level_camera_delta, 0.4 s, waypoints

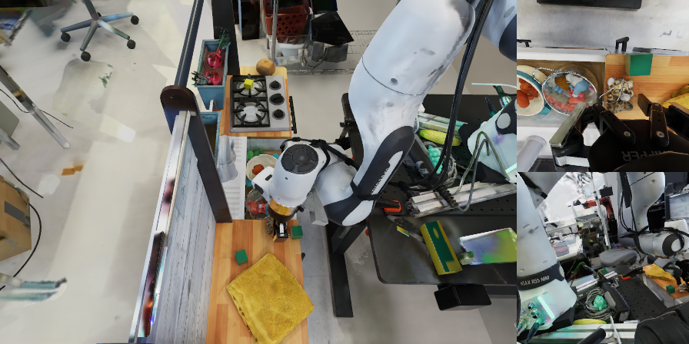R 51 794 320, -9 100 0, 3 1 -100, 66. Camera 815, 0 84 54, 100 0 0

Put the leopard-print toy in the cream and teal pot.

R494500500499499502456
